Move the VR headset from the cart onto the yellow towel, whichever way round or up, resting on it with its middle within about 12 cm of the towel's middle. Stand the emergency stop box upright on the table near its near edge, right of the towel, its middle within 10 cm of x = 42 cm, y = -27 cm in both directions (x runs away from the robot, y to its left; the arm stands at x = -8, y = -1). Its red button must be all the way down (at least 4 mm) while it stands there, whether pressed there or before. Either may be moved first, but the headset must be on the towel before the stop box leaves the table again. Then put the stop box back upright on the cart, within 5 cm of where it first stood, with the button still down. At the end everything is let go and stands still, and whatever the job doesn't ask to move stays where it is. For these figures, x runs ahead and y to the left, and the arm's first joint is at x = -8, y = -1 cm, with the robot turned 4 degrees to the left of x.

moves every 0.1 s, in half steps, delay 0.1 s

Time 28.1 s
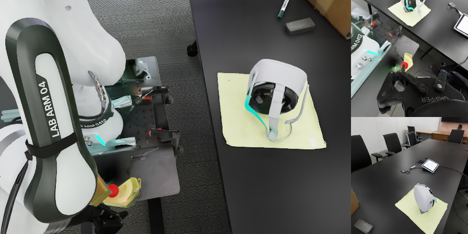C563 R465673285544586526566489425082e447537359

R477524553530504501500
R477524553530504501500
R483524554528504501500
R490524555528502501500
R494522557526500501500
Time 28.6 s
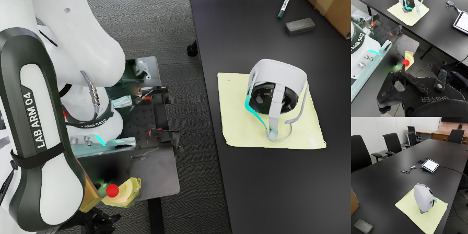C563 R462673284545585527563490423082e446537356

R496522559526500501500
R496520559526500503500
R496520561526498501500
R495520549520498502500
R497516534514500501500
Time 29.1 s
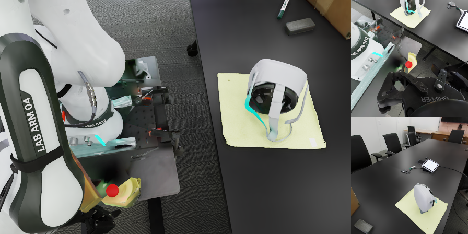C563 R462674288545583533563496423082e446537354

R500510520508500501500
R501504510
R502500504
R502496500
R502496500
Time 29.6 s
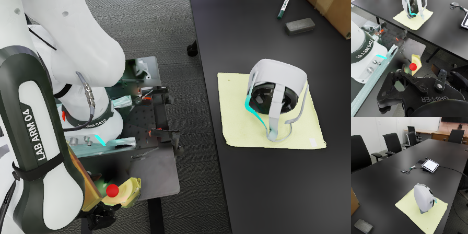C563 R461676291545581537563501423082e445537351

hold
hold
hold
hold
hold
hold
